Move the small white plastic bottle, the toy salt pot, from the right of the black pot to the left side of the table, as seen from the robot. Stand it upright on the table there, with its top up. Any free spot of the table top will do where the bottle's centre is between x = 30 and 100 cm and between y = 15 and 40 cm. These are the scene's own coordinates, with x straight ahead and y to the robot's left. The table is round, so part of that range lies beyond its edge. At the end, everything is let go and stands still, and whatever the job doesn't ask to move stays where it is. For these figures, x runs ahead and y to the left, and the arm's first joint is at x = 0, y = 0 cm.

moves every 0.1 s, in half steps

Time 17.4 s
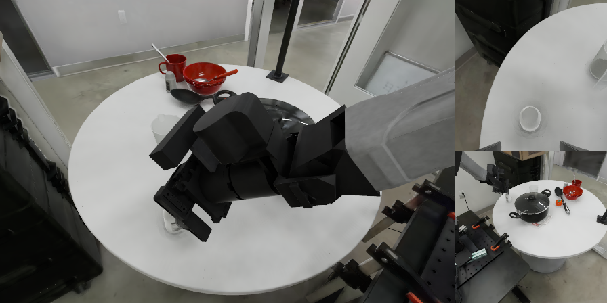C547 R491593298430566528536499593074

hold
hold
hold
hold
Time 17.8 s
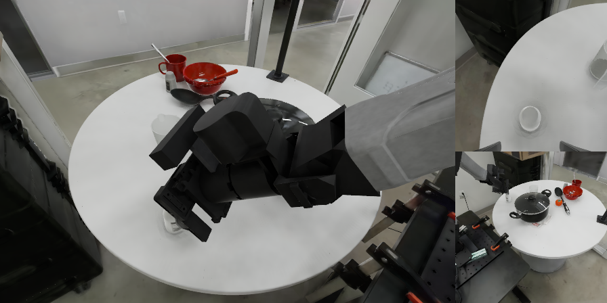C547 R491593298430566528536499593074

hold
hold
hold
hold
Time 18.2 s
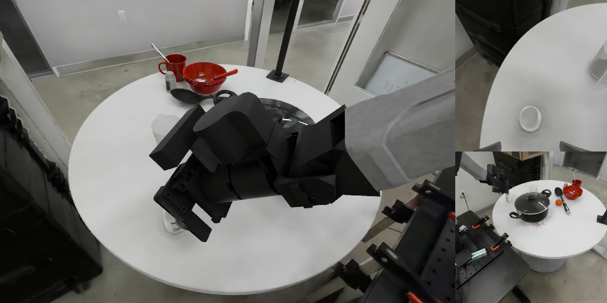C547 R491593298430566528536499593074

hold
hold
hold
hold
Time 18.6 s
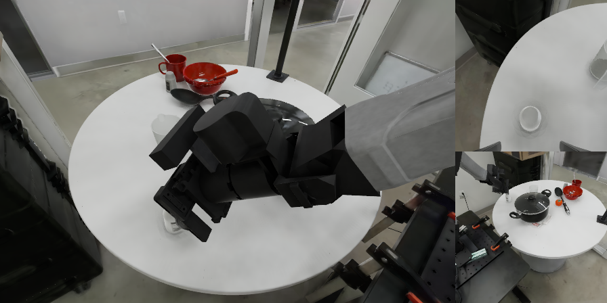C547 R491593298430566528536499593074

done
